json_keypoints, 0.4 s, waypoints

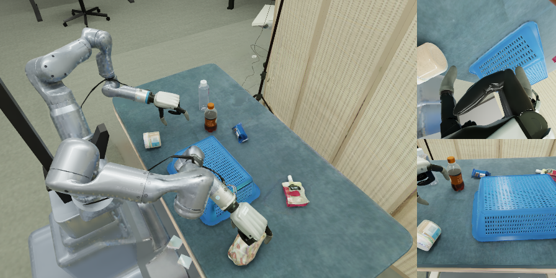R 378 -389 107, 32 19 -93, 52 -86 0, 96, tips -41 74 134, -48 160 139, -44 86 82, -52 85 64, -65 83 51. L 384 192 123, -6 -63 -78, 80 -49 33, 95, tips 33 68 135, 49 153 142, 48 82 96, 54 78 73, 64 80 57. Camera 89 -647 946, 33 60 -73, 88 -48 0
{"right": {"points": [339.6, -412.2, 218.1, 348.0, -339.3, 106.7, 408.0, -438.7, 106.7], "thumb": [-40.6, 74.1, 133.6], "index": [-47.6, 159.6, 138.5], "middle": [-43.7, 86.3, 81.7], "ring": [-52.3, 84.7, 63.7], "little": [-65.4, 83.0, 51.1]}, "left": {"points": [391.3, 266.9, 216.0, 430.0, 163.2, 142.1, 337.7, 220.1, 103.6], "thumb": [33.0, 68.2, 135.0], "index": [49.0, 152.8, 141.9], "middle": [48.3, 81.5, 96.0], "ring": [53.8, 78.1, 73.0], "little": [64.3, 80.5, 57.0]}}

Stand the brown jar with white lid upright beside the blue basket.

{"right": {"points": [340.4, -411.7, 218.3, 346.9, -335.8, 107.1, 410.4, -440.5, 106.9], "index": [-47.7, 159.3, 138.6]}, "left": {"points": [356.5, 250.5, 225.0, 367.9, 152.5, 133.6, 304.8, 251.3, 100.8], "thumb": [32.8, 68.9, 134.7], "index": [49.2, 152.1, 142.0]}}
